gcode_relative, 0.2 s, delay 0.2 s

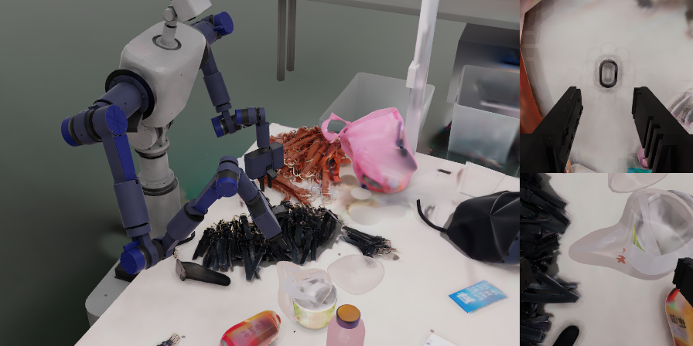R 515 -336 236, 38 27 -88, 58 -81 0, 82. L 329 92 62, 8 -6 -99, -51 -86 1, 28. Camera 903 -1535 1301, -28 77 -56, 94 34 0

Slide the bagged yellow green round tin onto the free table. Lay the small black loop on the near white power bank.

T1 G91 G1 X0.0 Y0.0 Z0.0 A0.0 B0.0 C0.0 S81.8
T2 G91 G1 X1.8 Y-1.7 Z-10.6 A1.4 B2.3 C-0.9 S28.2
